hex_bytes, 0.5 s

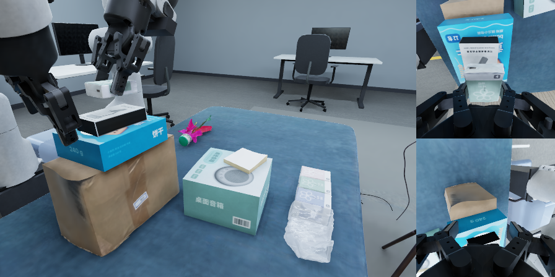R -238 128 343, -16 90 40, -78 -36 51, 85. L -179 86 434, -26 88 -39, 80 -3 -60, 49. Camera 373, 0 41 91, 100 -1 0

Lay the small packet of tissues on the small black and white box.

8008008008008008000037FF7FA7FC8107F47FBE5D
